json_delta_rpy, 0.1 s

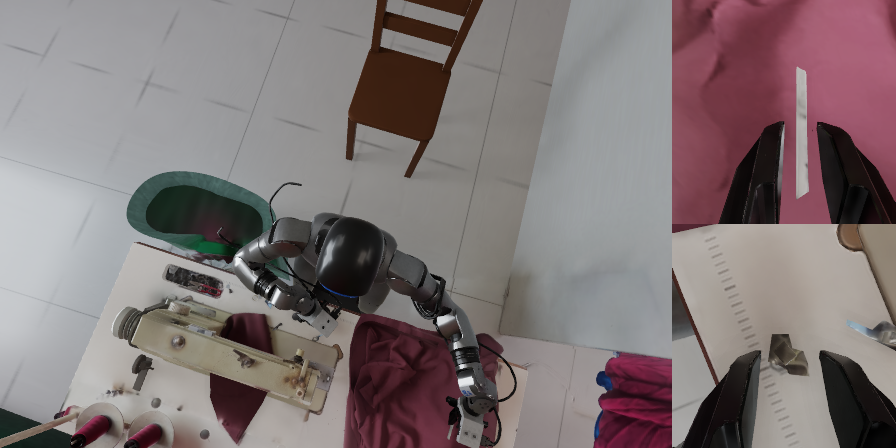R 159 -15 12, 18 47 -86, 92 -38 -2, 32. L 305 386 66, 60 -4 -80, -6 -100 1, 18. Camera 146 16 1201, -22 -7 -97, -30 95 0

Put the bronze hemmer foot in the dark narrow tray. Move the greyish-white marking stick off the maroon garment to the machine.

{"right": {"grip": 0.00}, "left": {"position": {"x": 0.1, "y": -0.3, "z": 0.8}, "grip": 0.21}}
